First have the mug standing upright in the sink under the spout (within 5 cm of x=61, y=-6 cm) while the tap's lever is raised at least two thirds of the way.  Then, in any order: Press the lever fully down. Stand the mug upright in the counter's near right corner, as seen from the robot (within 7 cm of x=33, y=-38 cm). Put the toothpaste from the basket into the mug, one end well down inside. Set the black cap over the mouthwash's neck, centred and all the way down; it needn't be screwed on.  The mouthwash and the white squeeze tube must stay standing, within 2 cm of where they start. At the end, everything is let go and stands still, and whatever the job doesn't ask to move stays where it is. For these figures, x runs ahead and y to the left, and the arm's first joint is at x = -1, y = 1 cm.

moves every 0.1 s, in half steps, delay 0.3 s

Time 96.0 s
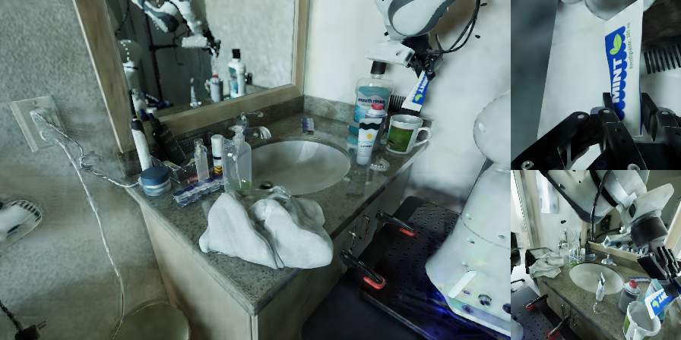C530 R627541453563574522467500594030e610450329

R498580500
R498562500
R500562500
R498558500
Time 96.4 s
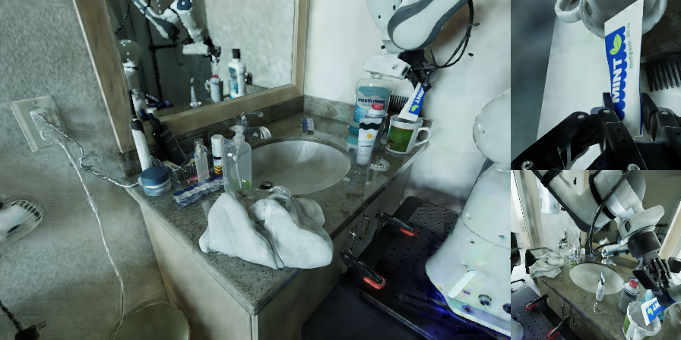C530 R627552453563574522467500594030e608450333

R498552502
R500550500
R500542502
R500536502
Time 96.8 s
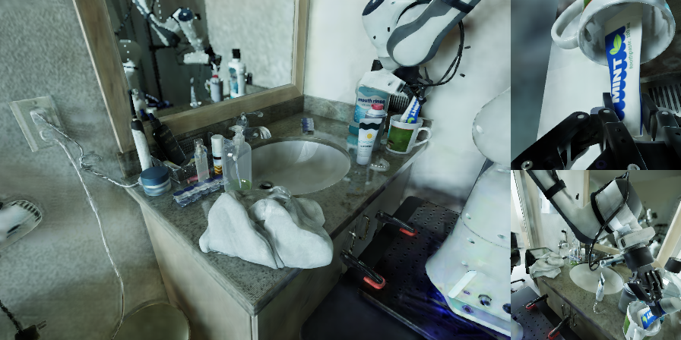C530 R626561453563575522467501594030e606450339

R500528502
R500522502
R502518502
R502518502
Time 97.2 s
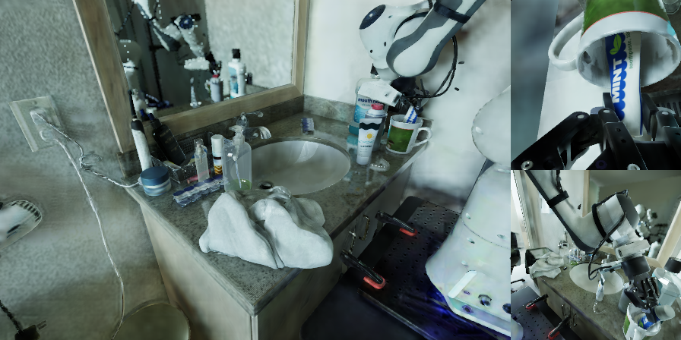C530 R626568453563575522467501594030e605451343

R502518502
R502518502
R502512502
R502506502
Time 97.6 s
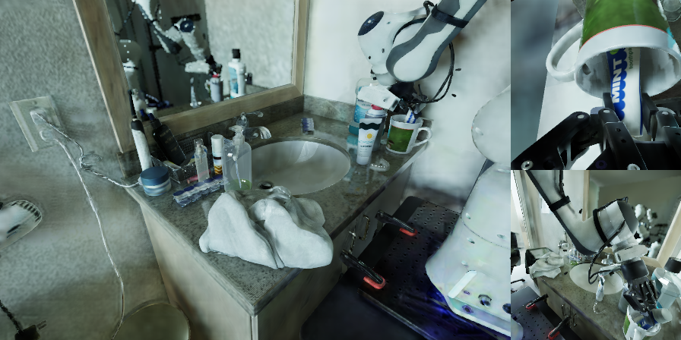C530 R626570453563575522467501594030e604451345

hold
hold
hold
hold
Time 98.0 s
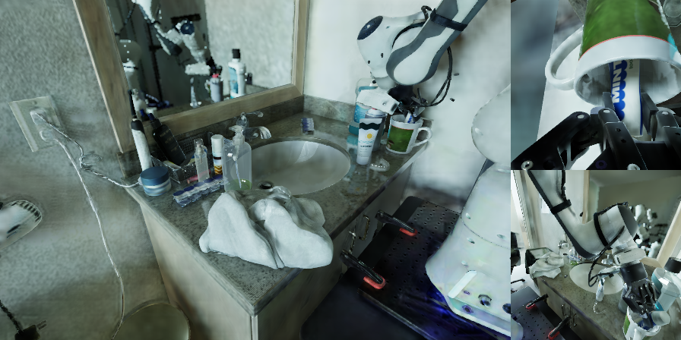C530 R626572453563575522467501594030e604451346

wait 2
R500498500500500500519
R500498500500500500519
R500498500500500500519
R500498500500500500512
hold
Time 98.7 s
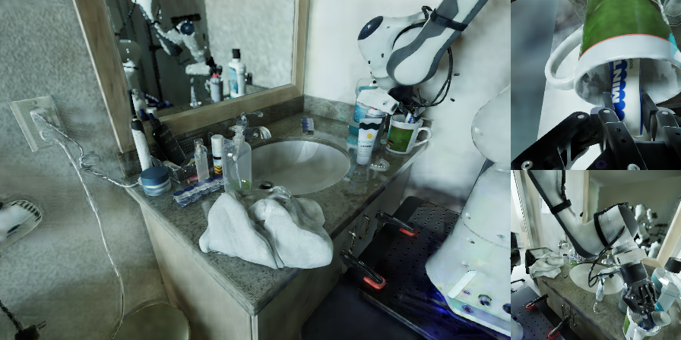C530 R626572453563575522467501594037e604451346

hold
hold
hold
hold
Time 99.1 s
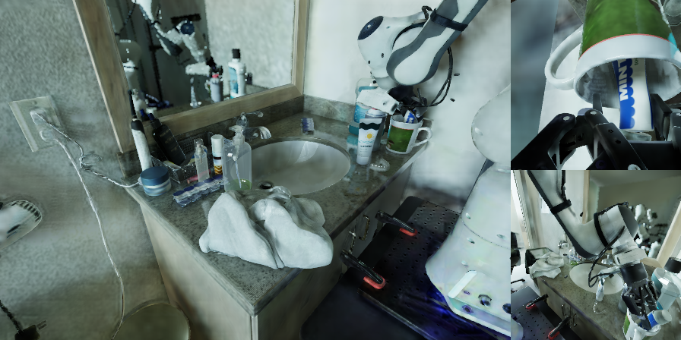C530 R626572453563574522467501594049e604451346

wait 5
R487478495
R473458490
R460438484
R450424476
R442412470
R442404468494502499500
R443396465494502499500
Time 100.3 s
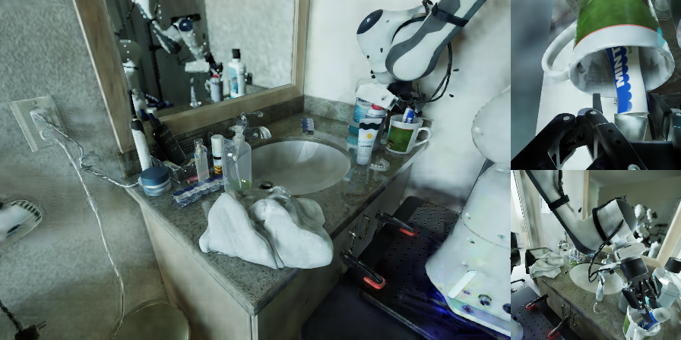C530 R623566453563574524467498594049e605451342

R445390465492500500500
R461422470492500500500
R474456475490500502500
R487486478490500500500
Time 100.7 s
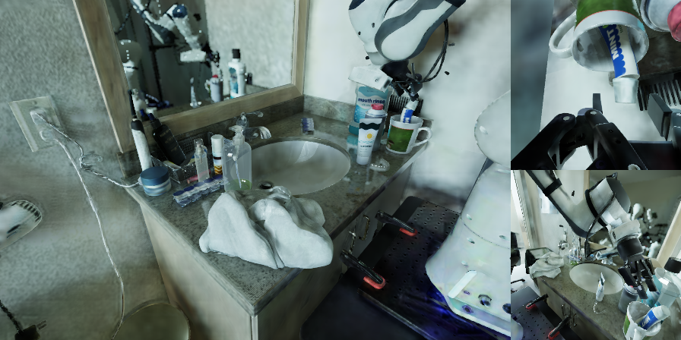C530 R615551451564573524467497594049e607450333

R492502481490502500500
R492506483490502500500
R490506484490502500500
R491504488492500500500
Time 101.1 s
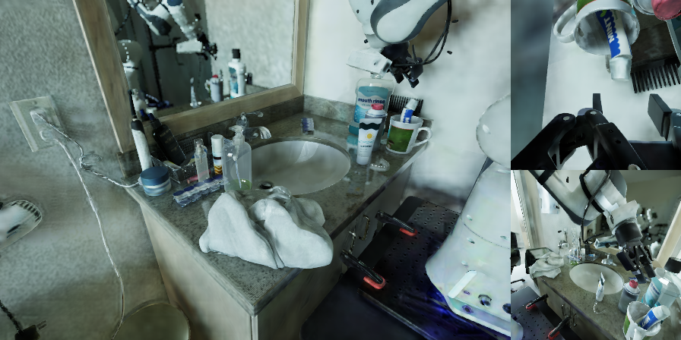C530 R613544450563573525467496594049e608450328

R492502493
R496500499
hold
hold
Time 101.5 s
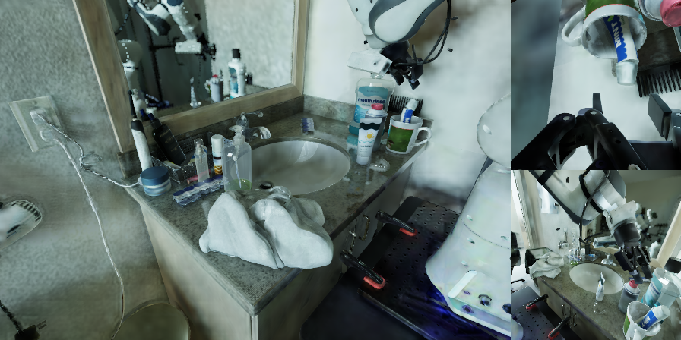C530 R612545448563574522467500594049e608450328

hold
hold
hold
hold
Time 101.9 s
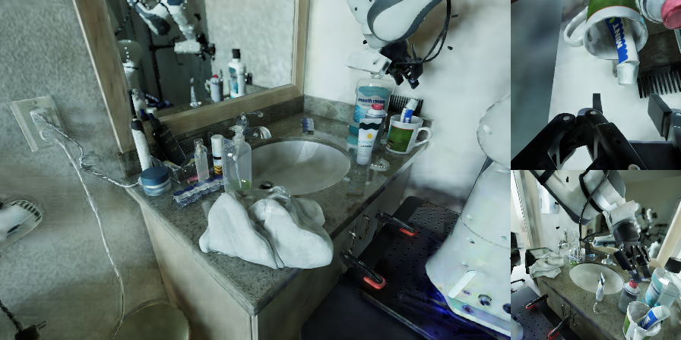C530 R612545448563574522467500594049e608450329

hold
hold
hold
hold
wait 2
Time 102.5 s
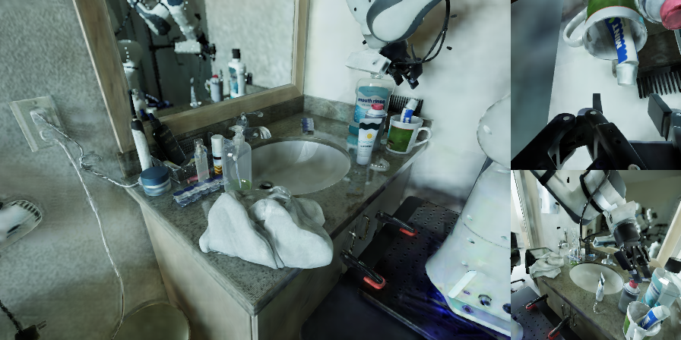C530 R612545448563574522467500594049e608450329

hold
hold
hold
hold
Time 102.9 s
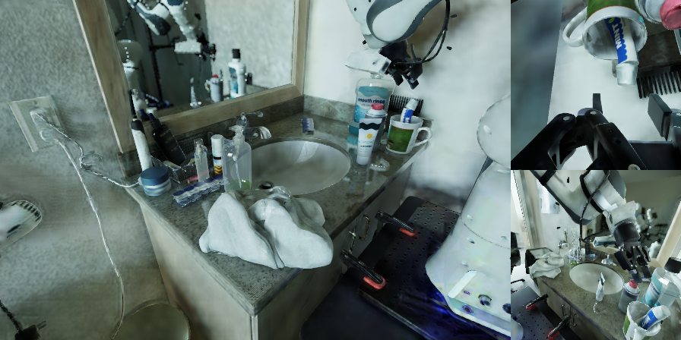C530 R612545448563574522467500594049e608450329

hold
hold
hold
hold
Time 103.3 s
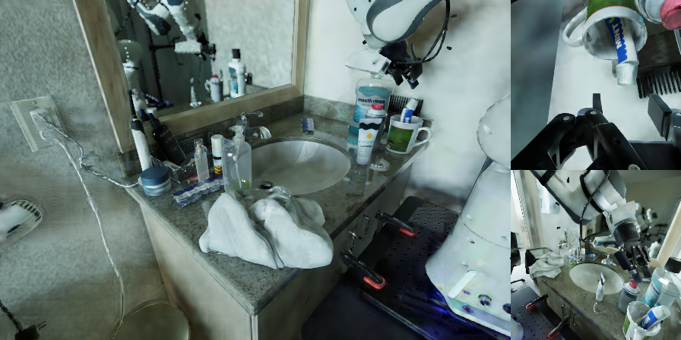C530 R612545448563574522467500594049e608450329

done
